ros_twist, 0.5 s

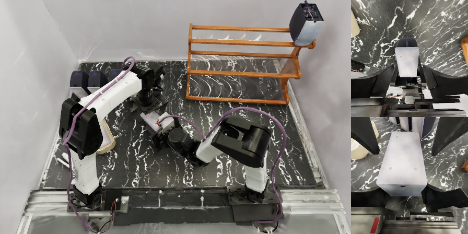R 272 48 38, 73 60 -32, 64 -77 3, 84. L 304 79 122, 11 10 -99, 65 -76 -1, 88. Camera -139 -20 849, 51 0 -86, -4 -100 -2

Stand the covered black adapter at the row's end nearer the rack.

right_twist: {linear: {x: -0.062, y: -0.054, z: 0.017}, angular: {x: 0.00, y: 0.01, z: 0.00}}
right_gripper: {position: 0.086}
left_twist: {linear: {x: -0.006, y: -0.007, z: -0.014}, angular: {x: -0.12, y: 0.14, z: -0.03}}
left_gripper: {position: 0.090}
